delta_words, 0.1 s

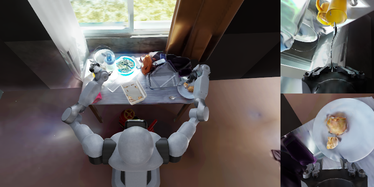R 485 1200 810, -10 95 30, -41 24 -88, 46. L -406 1036 856, -51 46 73, -74 20 -64, 4. Camera 1317, 2 88 48, 100 -2 0

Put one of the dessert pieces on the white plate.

R right 0 tipaway 0 open 1 L left 1 down 3 close 4
